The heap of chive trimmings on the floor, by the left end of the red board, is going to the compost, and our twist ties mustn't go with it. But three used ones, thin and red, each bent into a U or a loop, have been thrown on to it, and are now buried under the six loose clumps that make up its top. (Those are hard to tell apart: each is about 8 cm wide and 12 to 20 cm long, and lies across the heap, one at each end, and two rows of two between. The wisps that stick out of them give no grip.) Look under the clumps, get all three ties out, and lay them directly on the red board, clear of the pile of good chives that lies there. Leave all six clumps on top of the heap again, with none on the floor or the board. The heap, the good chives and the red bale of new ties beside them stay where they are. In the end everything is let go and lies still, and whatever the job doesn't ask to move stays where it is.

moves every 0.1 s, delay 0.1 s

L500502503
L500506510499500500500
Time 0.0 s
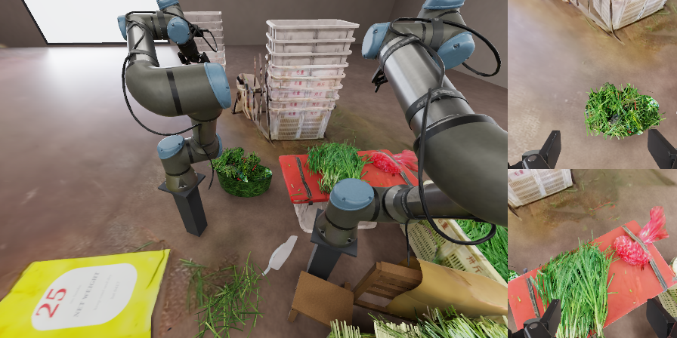C540 R627572443517588544592501462088 L434575525517589542592500461088

L502514521497500499500
L504523532494500499500
L508533542493500499500
L513543549492501499500
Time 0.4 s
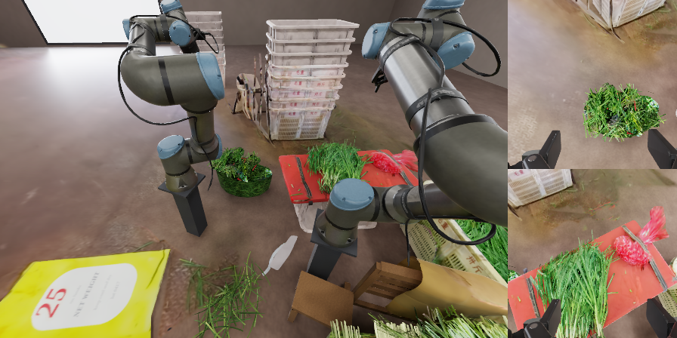C540 R627572443517588544592501462088 L435581533518591538592498461088

L520555554492501499500
L528567556490501500500
L537580556490500501500
L547591551489500502500
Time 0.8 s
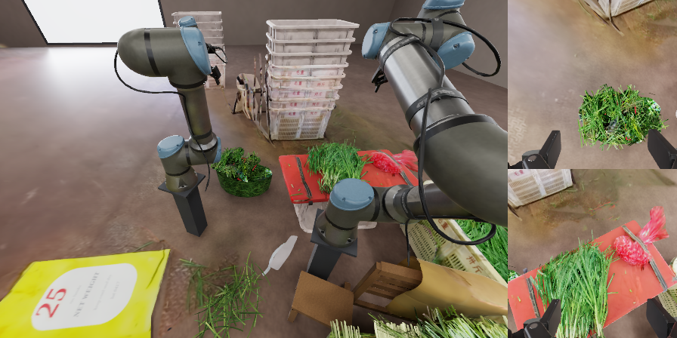C540 R627572443517588544592501462088 L442602552519594527592493461088

L555601543490501503500
L561610532490501504500
L564616520491501505500
L565619507491501506500
